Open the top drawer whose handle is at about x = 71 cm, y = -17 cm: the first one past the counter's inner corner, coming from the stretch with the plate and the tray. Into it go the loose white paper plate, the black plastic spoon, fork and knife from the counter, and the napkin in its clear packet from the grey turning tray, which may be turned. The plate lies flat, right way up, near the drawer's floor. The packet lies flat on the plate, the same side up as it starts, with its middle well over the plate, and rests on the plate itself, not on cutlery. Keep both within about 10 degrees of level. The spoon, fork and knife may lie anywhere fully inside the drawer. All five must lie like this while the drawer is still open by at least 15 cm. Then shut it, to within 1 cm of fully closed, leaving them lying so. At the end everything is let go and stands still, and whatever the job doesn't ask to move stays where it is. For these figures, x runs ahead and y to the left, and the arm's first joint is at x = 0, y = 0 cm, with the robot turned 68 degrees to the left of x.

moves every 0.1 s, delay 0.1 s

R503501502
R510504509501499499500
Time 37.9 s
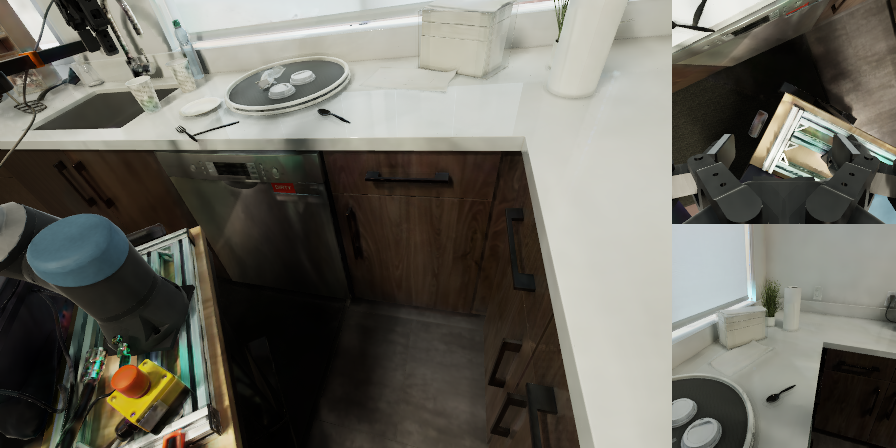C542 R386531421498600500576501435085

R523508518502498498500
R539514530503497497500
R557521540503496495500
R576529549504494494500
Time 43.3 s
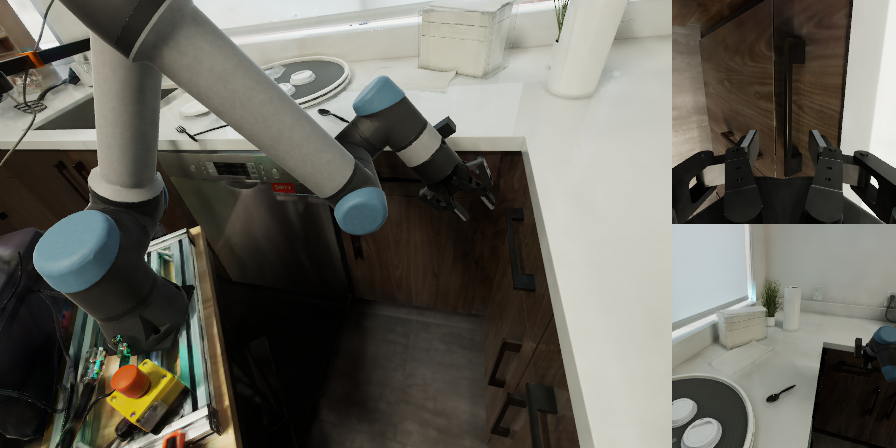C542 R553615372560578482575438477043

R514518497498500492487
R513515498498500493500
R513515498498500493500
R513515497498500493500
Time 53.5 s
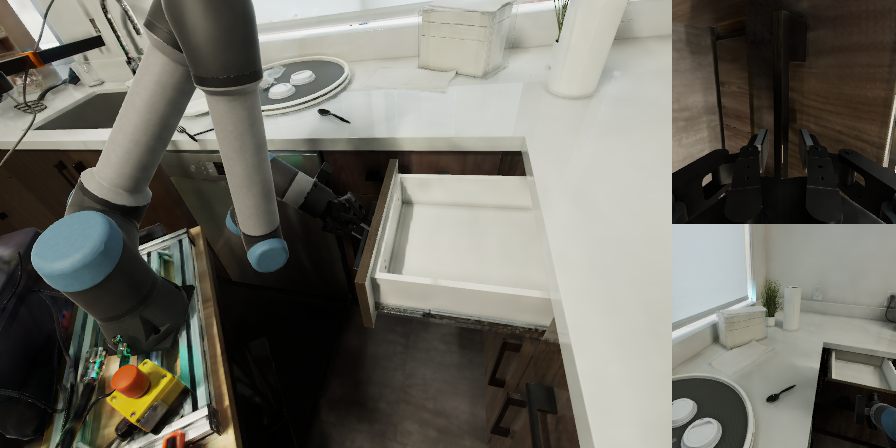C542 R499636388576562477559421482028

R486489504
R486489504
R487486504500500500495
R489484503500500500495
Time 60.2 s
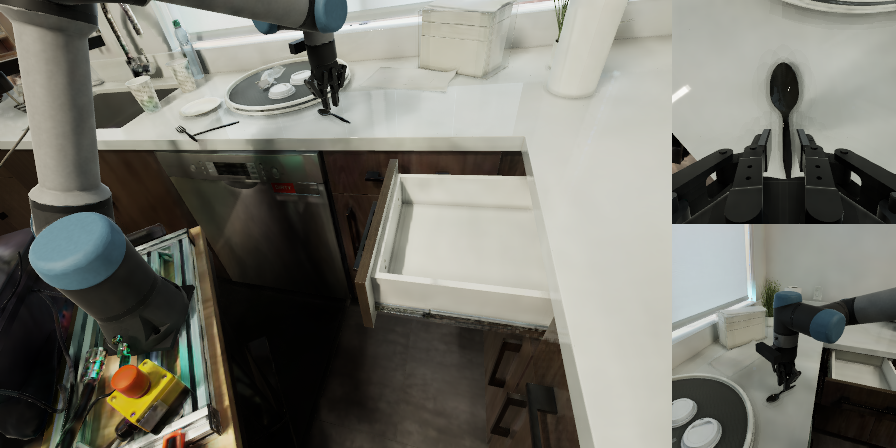C542 R484596479500600500577500564023

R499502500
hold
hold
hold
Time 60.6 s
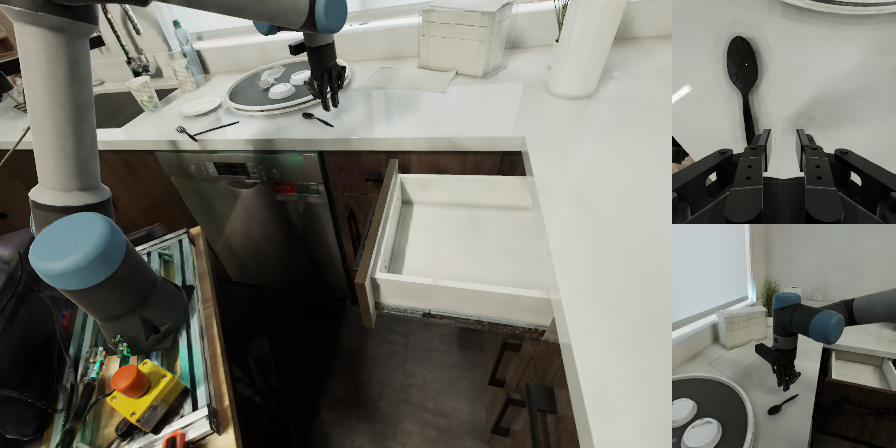C542 R483597479500600499577500564023

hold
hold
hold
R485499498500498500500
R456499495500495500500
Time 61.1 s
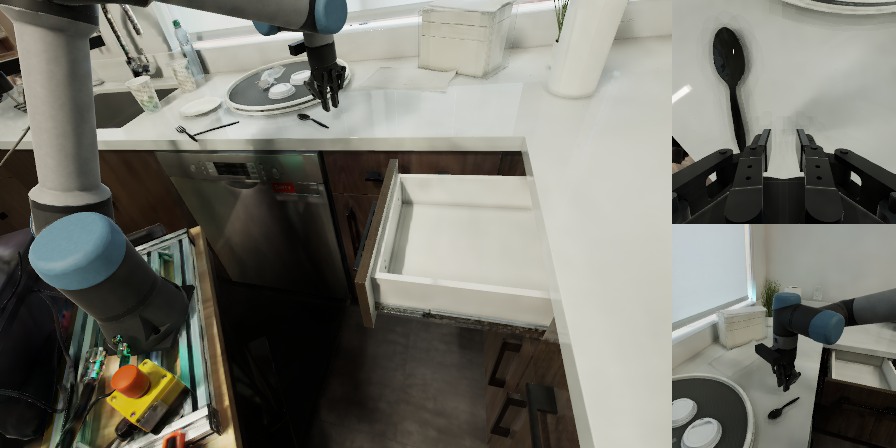C542 R483597479500600499577500564023

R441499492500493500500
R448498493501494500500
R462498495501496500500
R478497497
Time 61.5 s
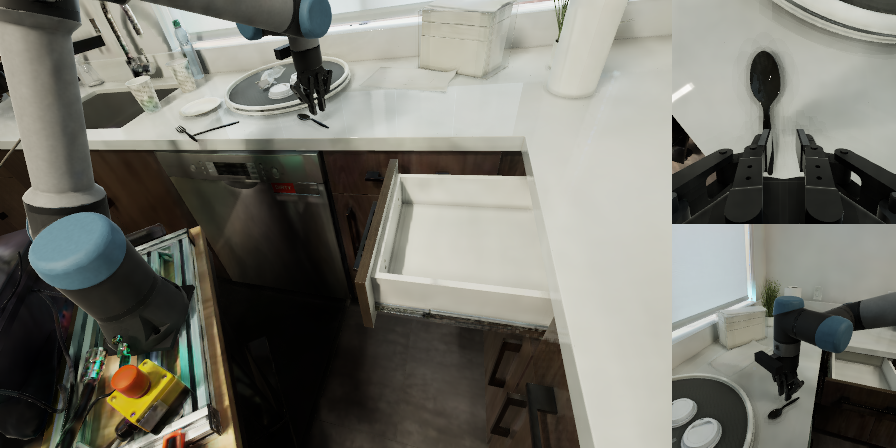C542 R472598478500600499574501567023

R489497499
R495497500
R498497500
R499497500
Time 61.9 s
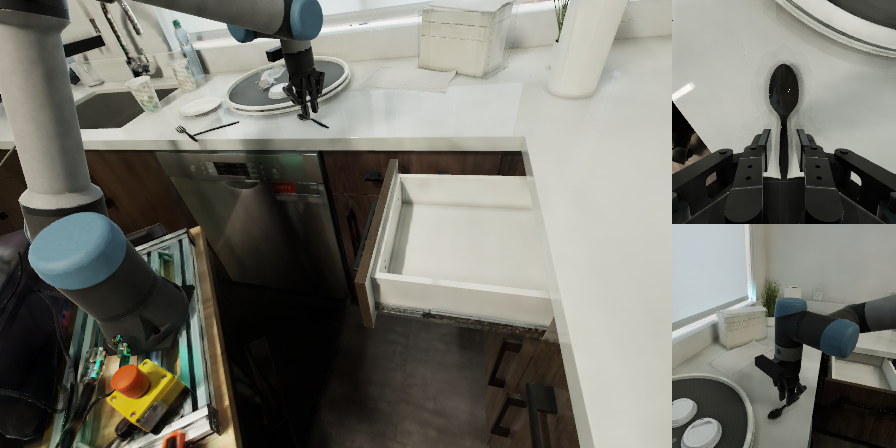C542 R468598477500600500573501568023

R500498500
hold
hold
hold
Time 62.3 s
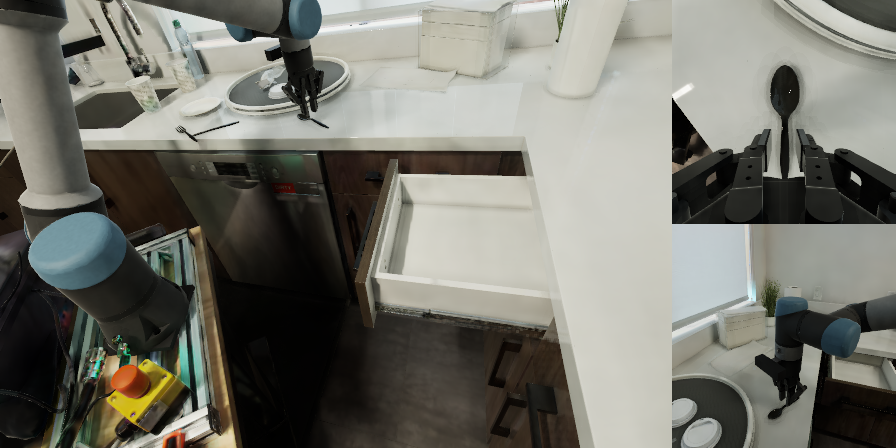C542 R468597477500600500573500568023

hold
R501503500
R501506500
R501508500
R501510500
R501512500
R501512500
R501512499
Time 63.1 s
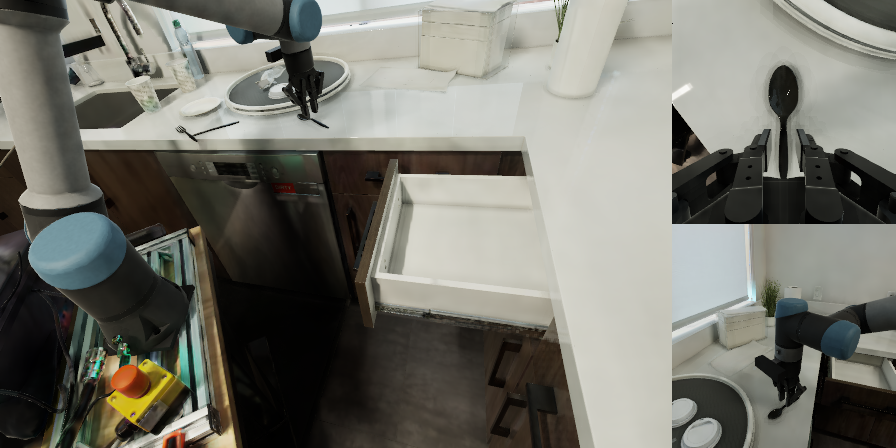C542 R468598478500600501573500568023

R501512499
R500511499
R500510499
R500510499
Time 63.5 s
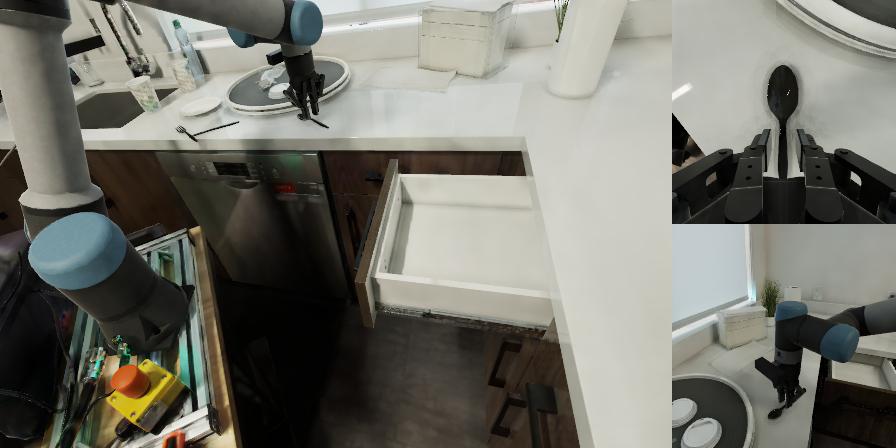C542 R468600478500600501573499568023

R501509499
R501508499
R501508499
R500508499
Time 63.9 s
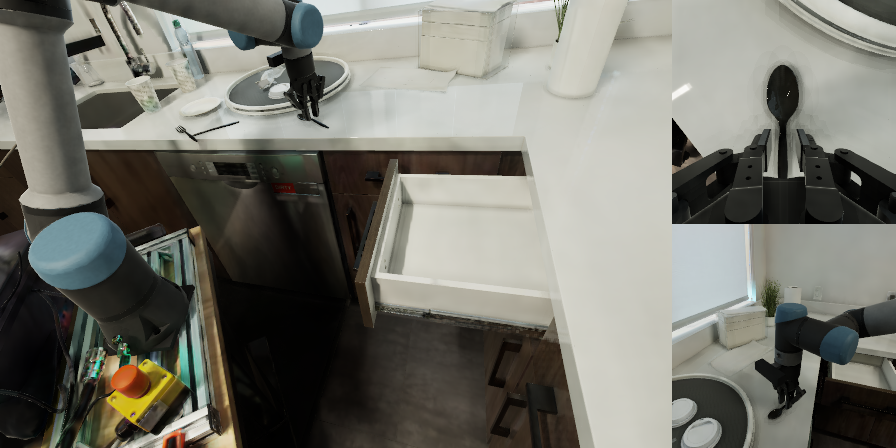C542 R468601478500600501573499568023

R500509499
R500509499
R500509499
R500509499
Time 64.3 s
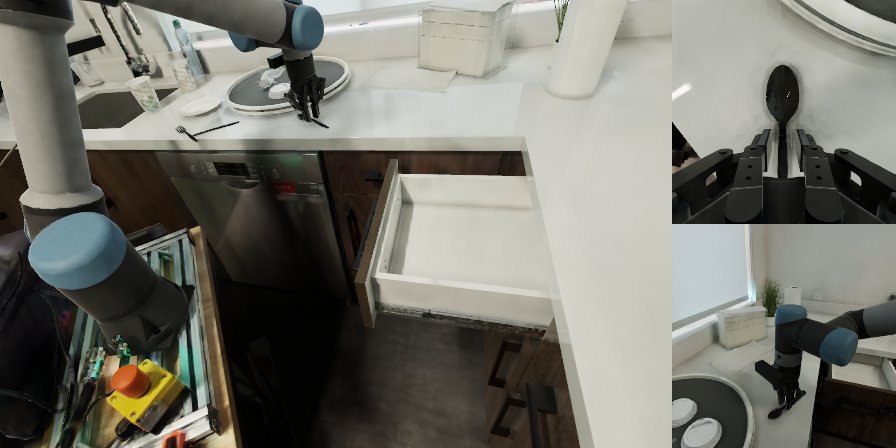C542 R468602478500600501573499568023

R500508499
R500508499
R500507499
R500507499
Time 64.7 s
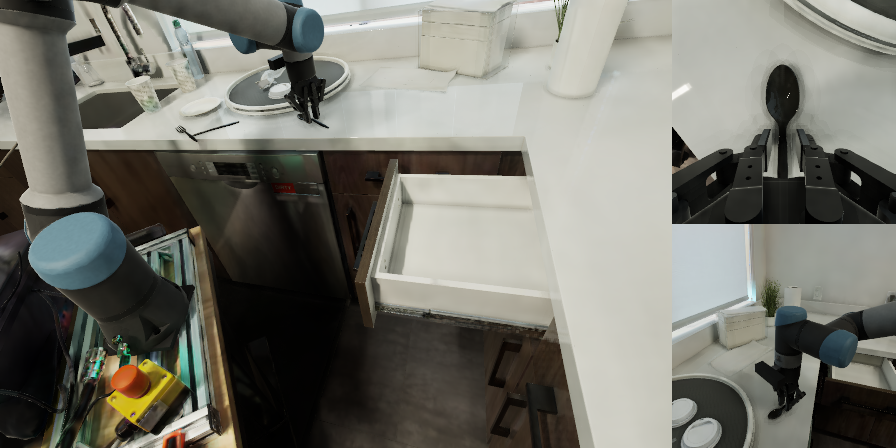C542 R468603478500600501573499568023

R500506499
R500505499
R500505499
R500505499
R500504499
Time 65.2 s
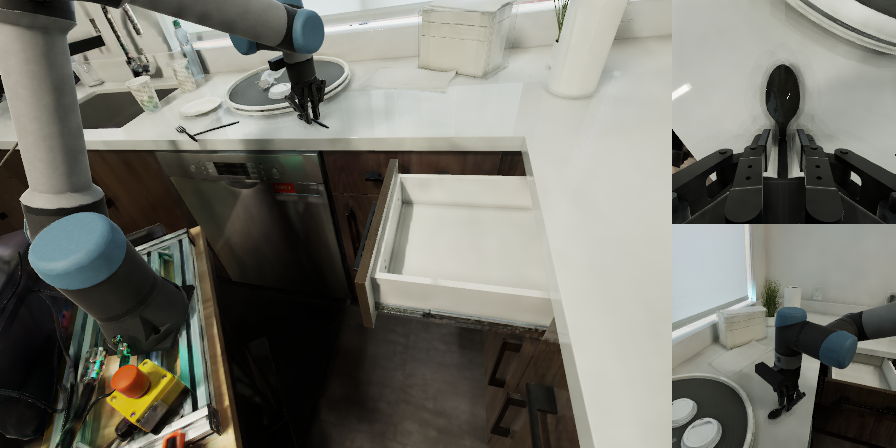C542 R468604478500600501573500568023

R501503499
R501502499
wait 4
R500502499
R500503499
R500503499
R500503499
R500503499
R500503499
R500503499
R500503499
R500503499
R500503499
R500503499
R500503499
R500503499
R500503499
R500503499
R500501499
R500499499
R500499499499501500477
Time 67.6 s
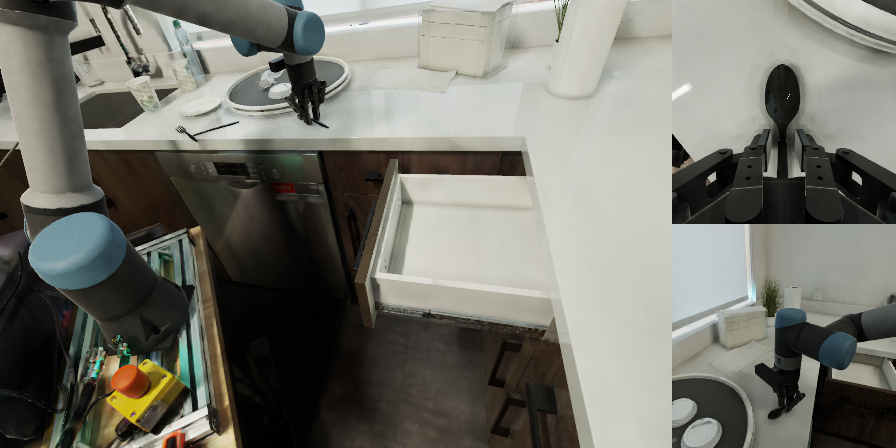C542 R468604478500600500573500568023

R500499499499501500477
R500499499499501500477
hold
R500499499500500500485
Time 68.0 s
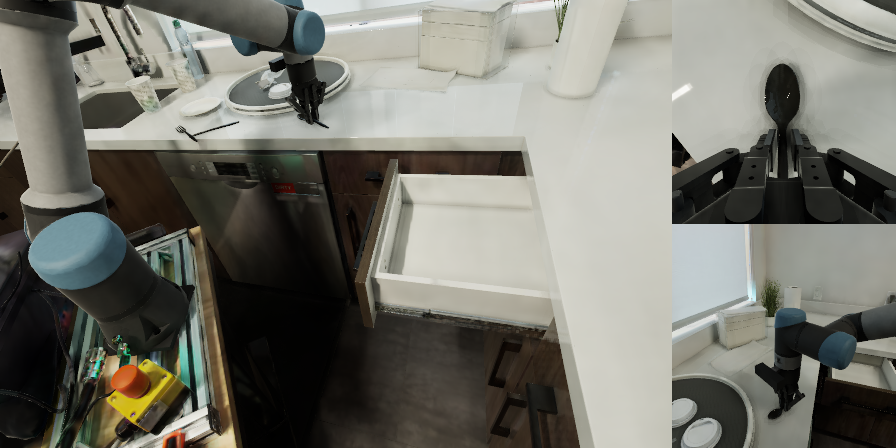C542 R469604478500600500574500568012

R501497500500500500492
R501497500500500500492
R501497500500500500492
R501497500
R501497500
R501497500
R501497500
R501493501
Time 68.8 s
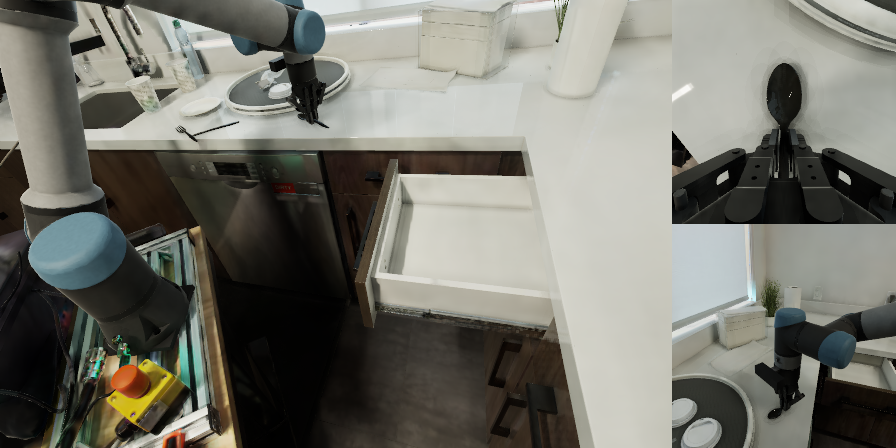C542 R469604477500600500574500568009

R501490501
R500484501
R500480500
R500476500
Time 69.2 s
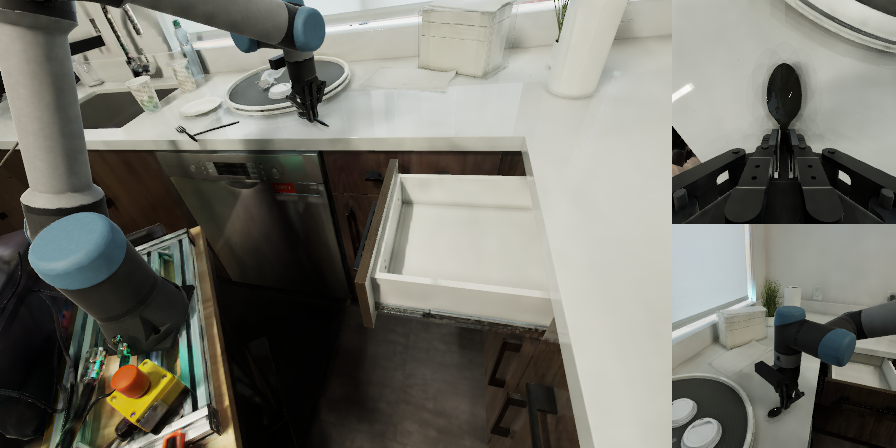C542 R469602478500600499574501568009

R500474500
R500479500
R500485500
R500490500
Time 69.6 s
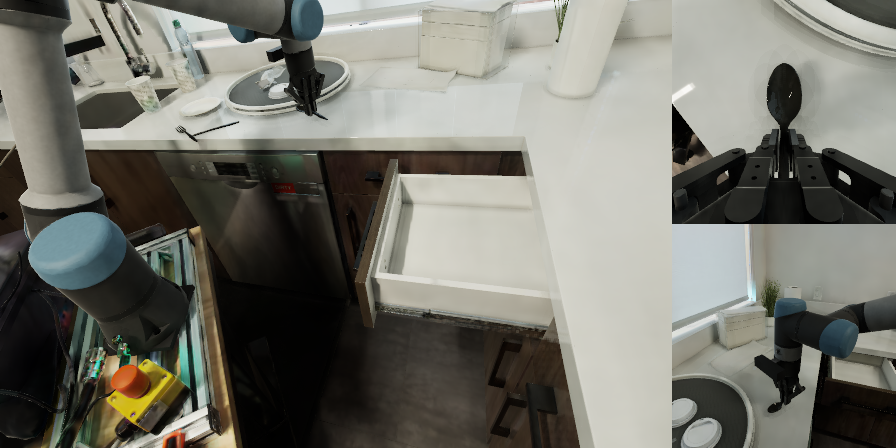C542 R469597477500600499574501568009

R500494501
R500496501
R500498501
hold
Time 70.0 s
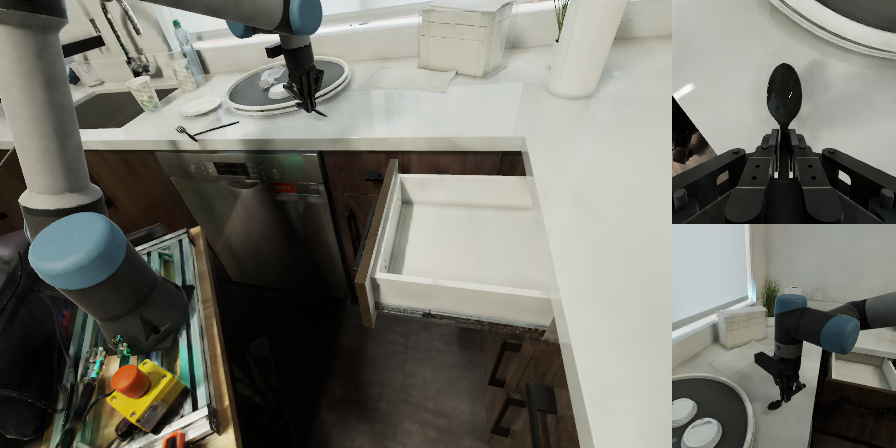C542 R469595478500600500574500568009

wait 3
R505501497
R517502488500498500492
R536503473500497500492
R558504454500494500492
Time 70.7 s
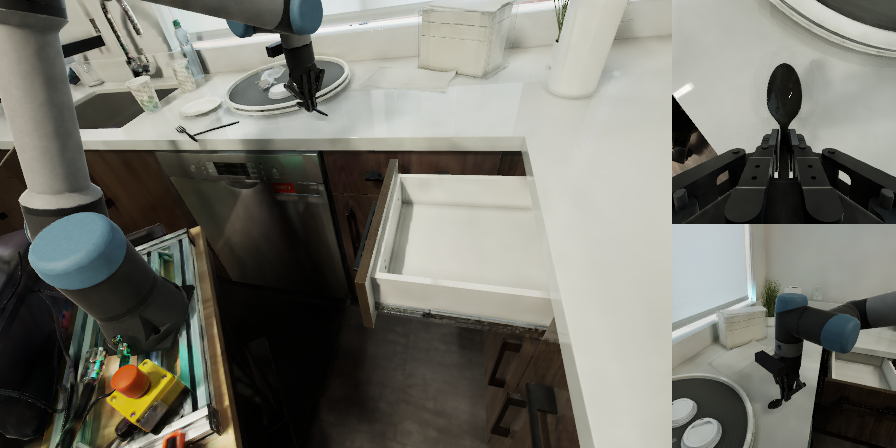C542 R470595477500600500573500568009

R579505433500492500492
R595506412500491500492
R577505426500492500492
R582506411500491499492
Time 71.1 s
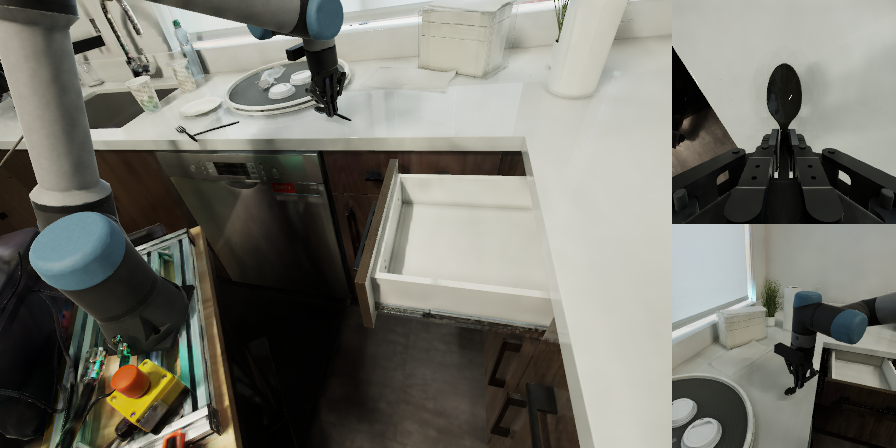C542 R487596463500600500569500572009

R584506396500490499492
R567505414499492499492
R571506397499491500492
R569507385499490500492
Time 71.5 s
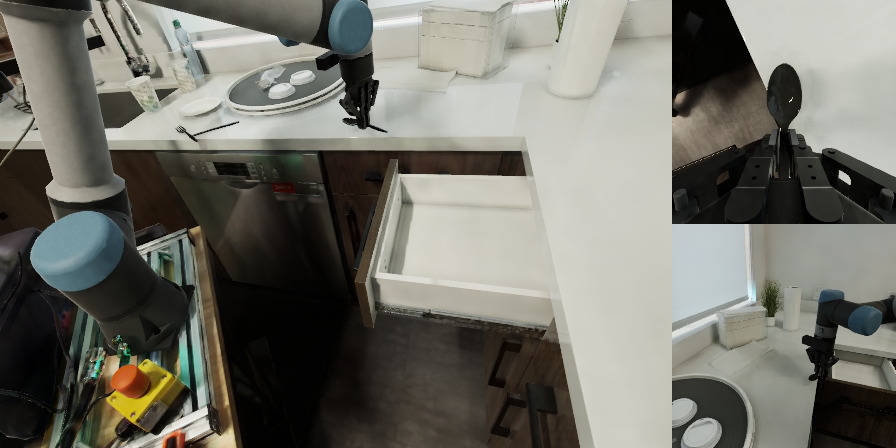C542 R506597441501600500564499577009

R554506406499492500492
R553506393499491500492
R548506388499491500492
R544506382499491500492
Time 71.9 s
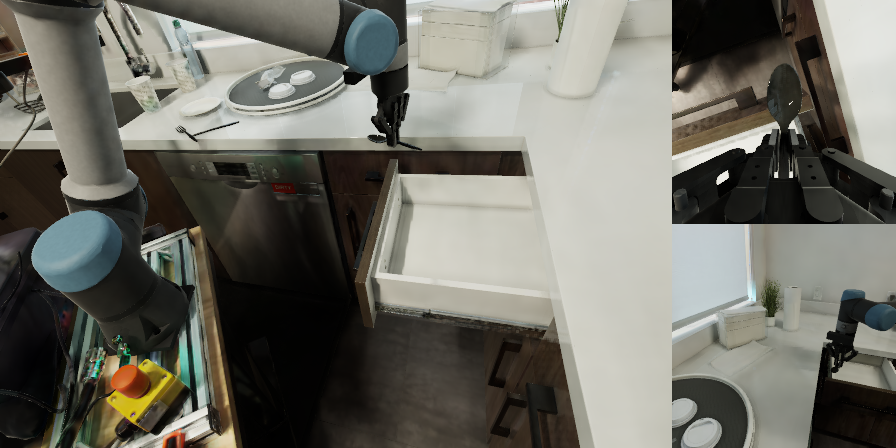C542 R521598417501600500558500582009

R538506384500491500492
R529506398500492500492
R519505422500494500492
R511503449500496500492
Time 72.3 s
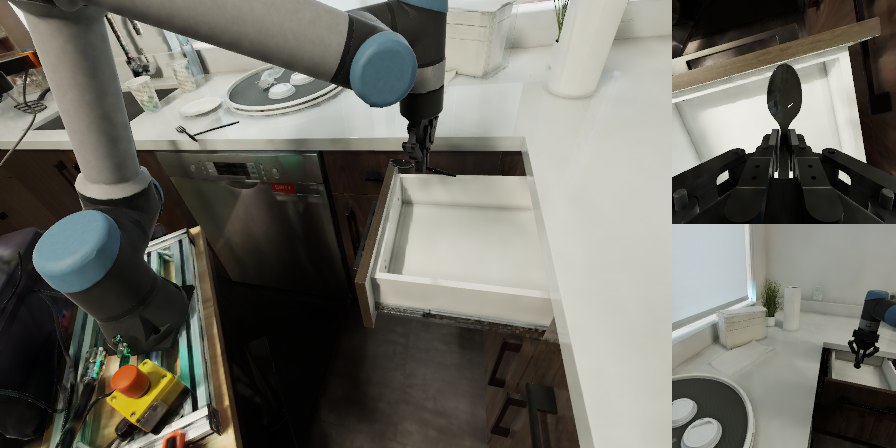C542 R530599390501600499552500586009

R505502470
R502502484
R500501492
R499501496
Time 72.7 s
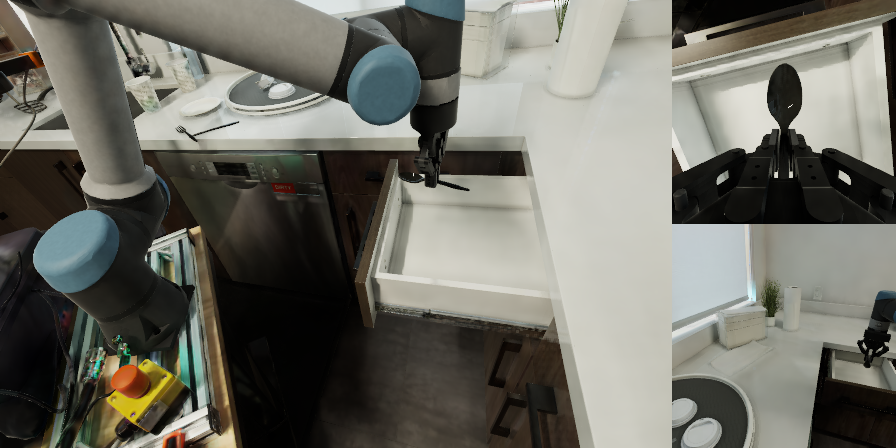C542 R532600381502600499549500587009

R499501498
R499501499
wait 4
R504512494500498500492
R511542477500493500492
R516581455500487501492
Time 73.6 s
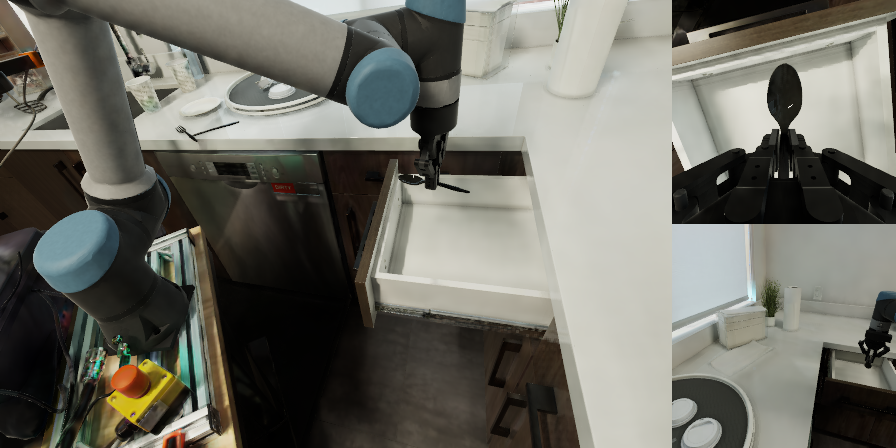C542 R532601379502600499549500587009

R515614436500482501492
R511599445500485502492
R504602442500484502492
R499584453500487502492
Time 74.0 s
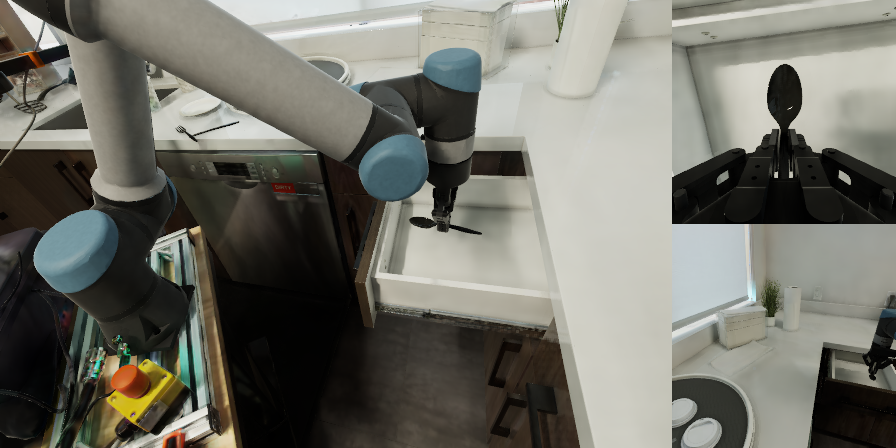C542 R536622367501600500538500592009

R497561466500490501492
R497540478500494501492
R497523488500497501492
R498513494
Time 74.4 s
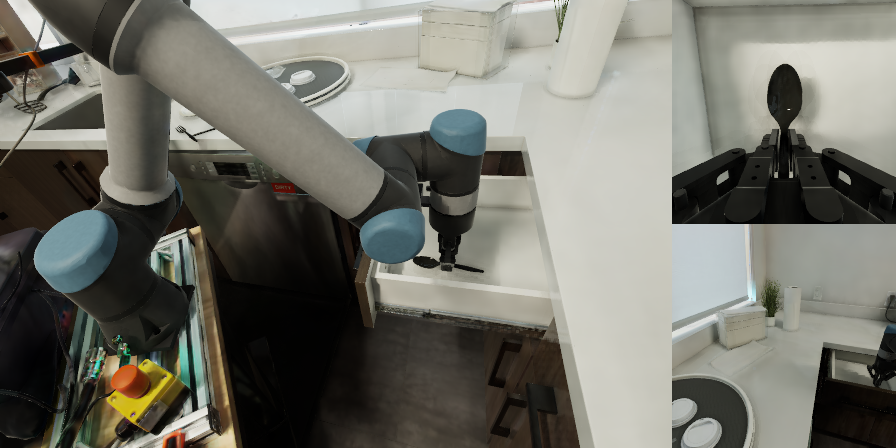C542 R536637358501600500530500595009

R498508497
R499505499
R499504500
R499502500
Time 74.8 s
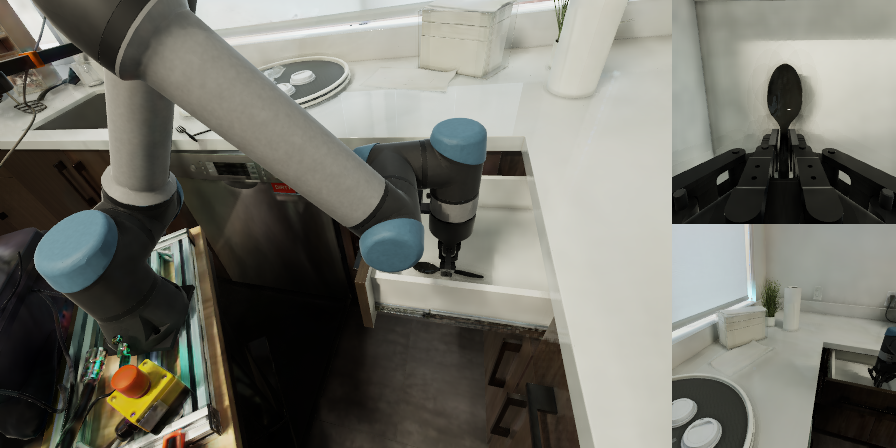C542 R536639357500600500529500596009

hold
hold
hold
hold
R500499500500500500515
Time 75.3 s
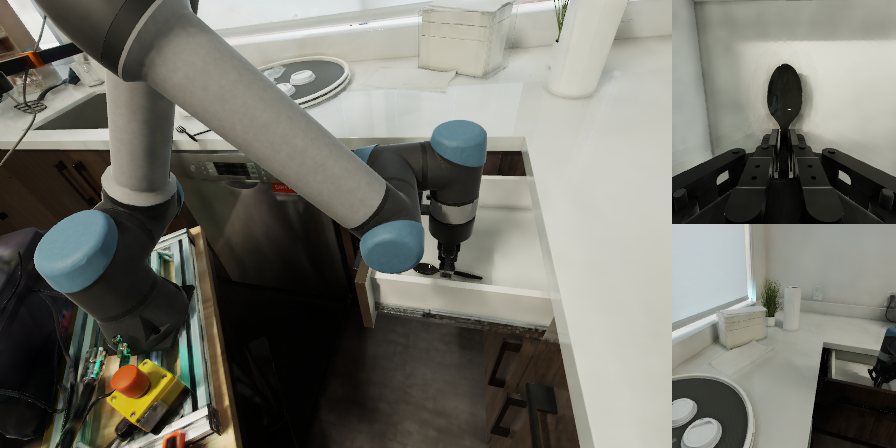C542 R535640357500600500529500596009

R500499500500500500515
R500499500500500500515
R500499500500500500515
R501499500500500499511
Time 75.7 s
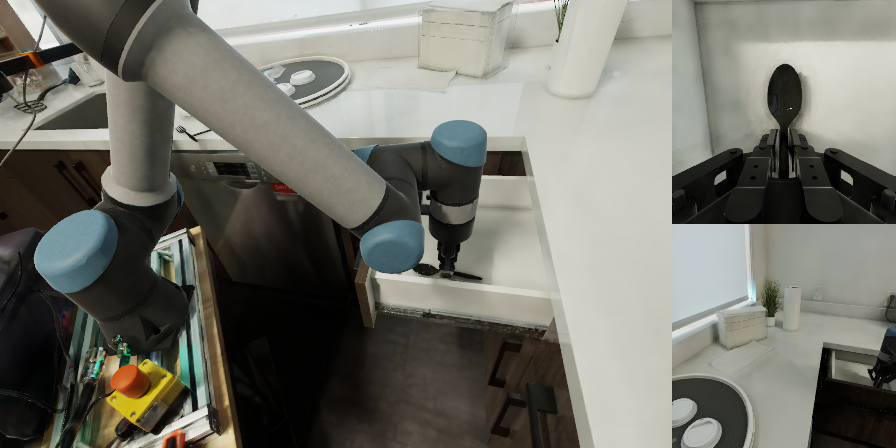C542 R535640357500600500529500596017

hold
hold
hold
hold
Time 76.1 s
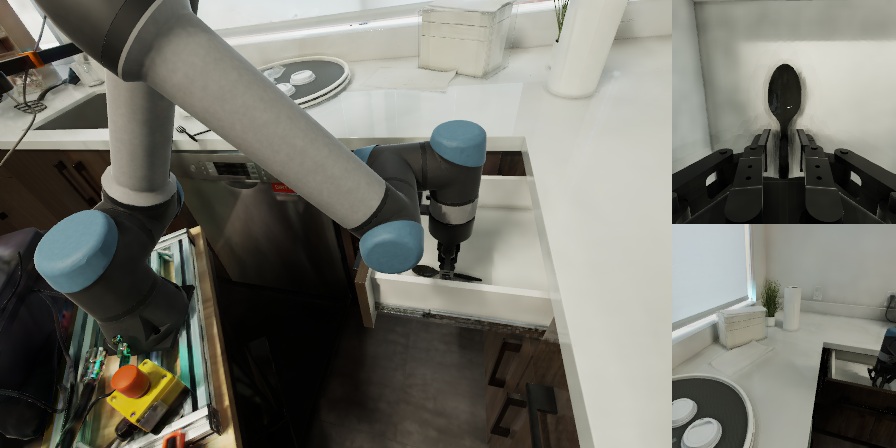C542 R535640357500600500529500596023

hold
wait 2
R500494500
R500488500
R499485500
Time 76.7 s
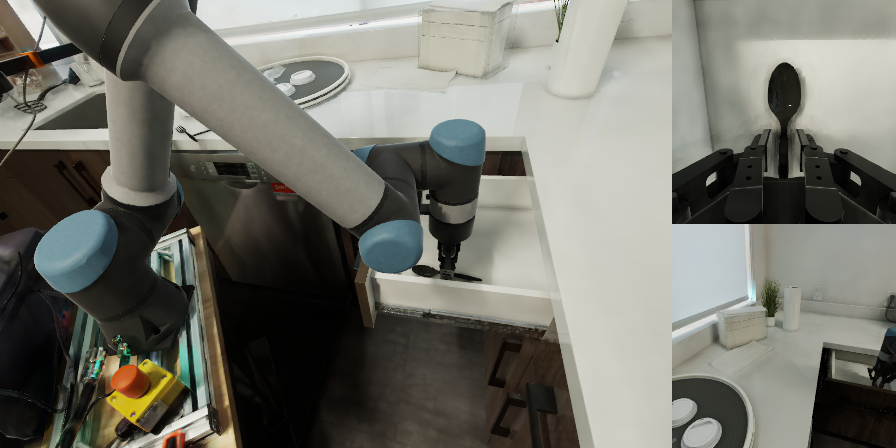C542 R536639357501600500529500596023

R499487500
R500491500
R500494500
R501497500
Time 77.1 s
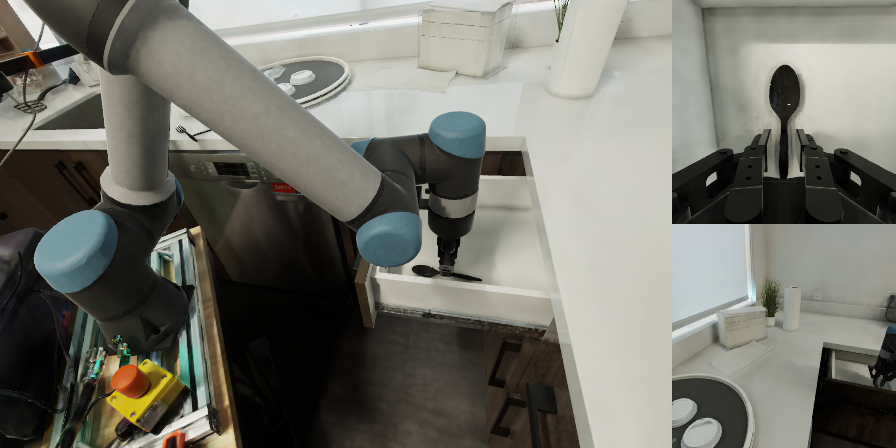C542 R535636357501600500529500596023

R501498500
hold
hold
hold
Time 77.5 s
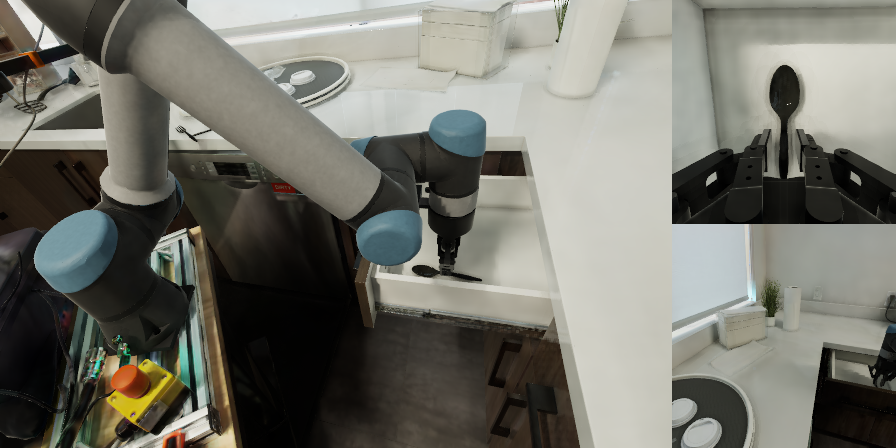C542 R535636357500600500529500596023

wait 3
R496490515500495500500
R485463554500482497500
R463429604501464494500
R464434597501466494500
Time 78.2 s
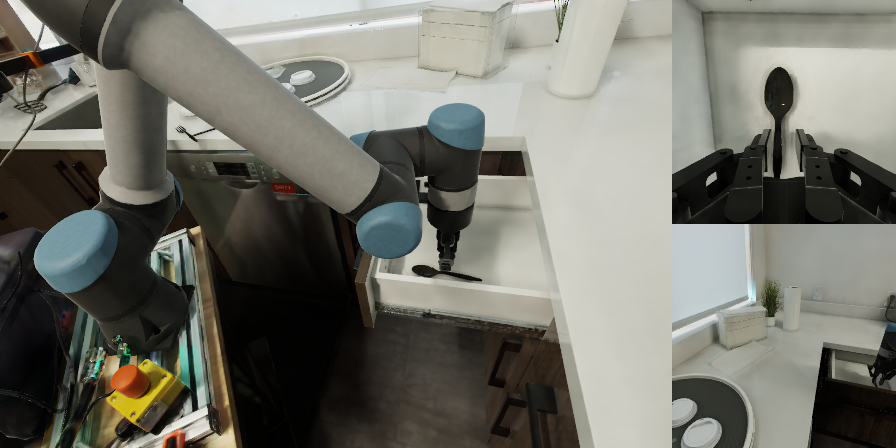C542 R535632361501600500524500597023

R437411629501453491500
R446432599501464493500
R422419616501455492500
R436440587501466494500
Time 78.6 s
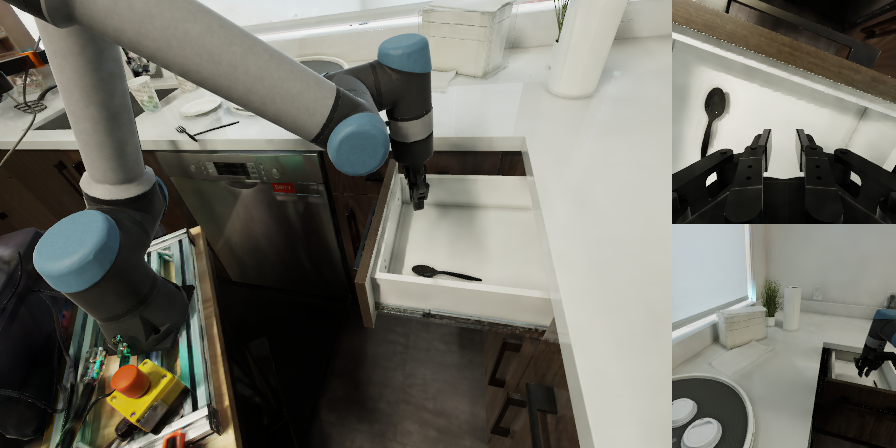C542 R524613388508600502491499600023

R421435591501461493500
R438453565501471495500
R442460555501475495500
R459474536501483497500
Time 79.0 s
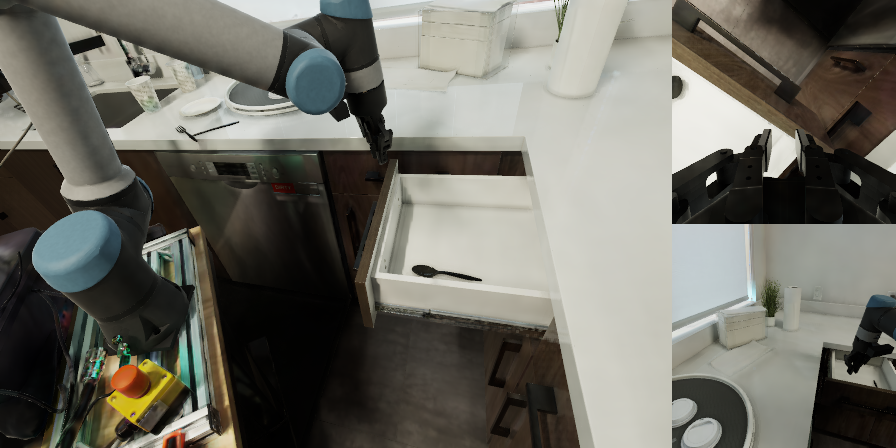C542 R509598410512599506462499593023

R473485522500489498500
R484493512500494499500
R491498506500497500500
R494500503
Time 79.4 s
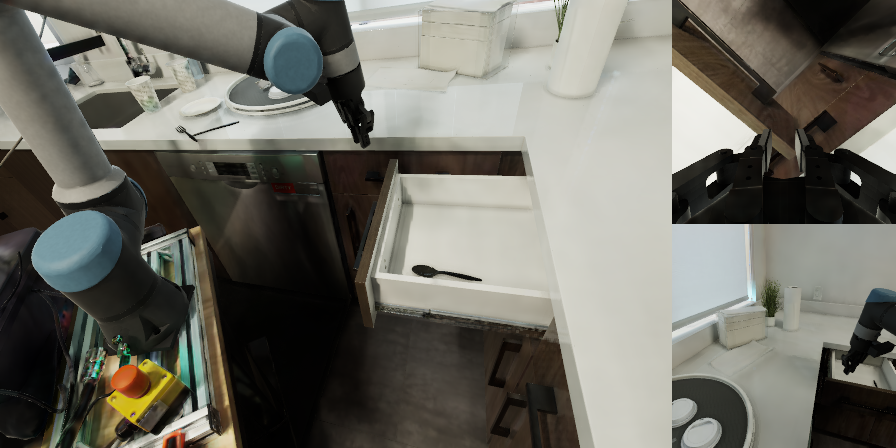C542 R501592416514599508452500588023

R496501502
R496502501
R498502501
R499502500
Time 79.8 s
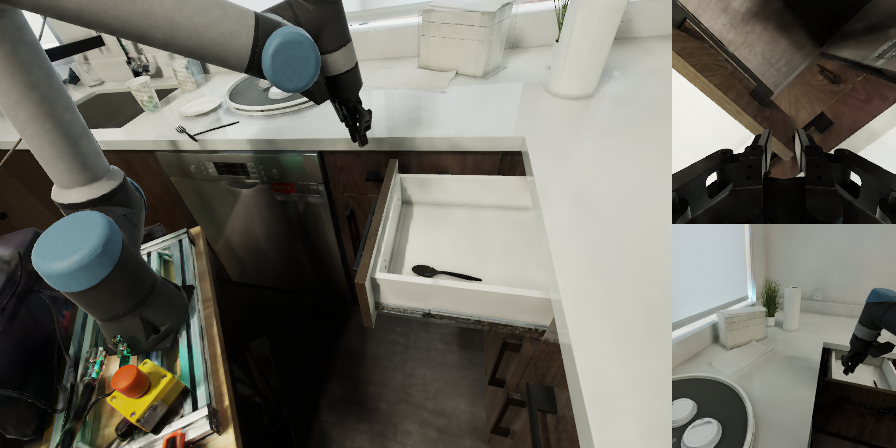C542 R500592417514599508452500587023

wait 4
R498500506500498500500
R488501523501491500500
R471502548501481500500
R450502577503469499500
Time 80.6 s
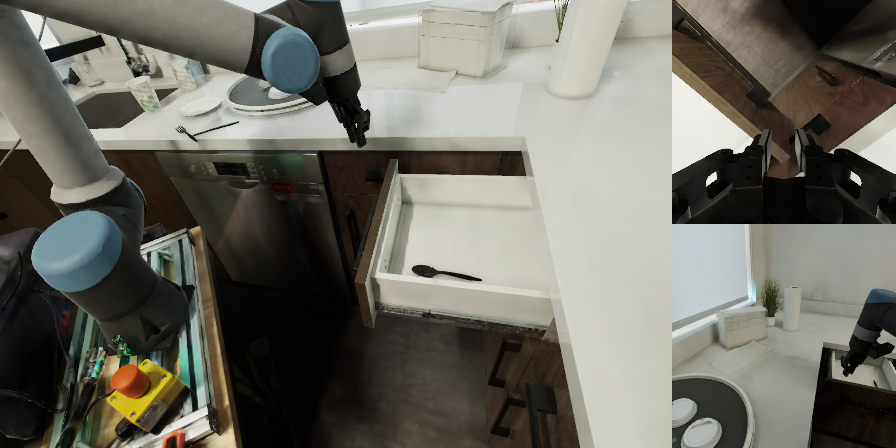C542 R499593419513599508449499586023

R424503604504457499500
R434502588503463499500
R411503602504456499500
R431502575503467499500
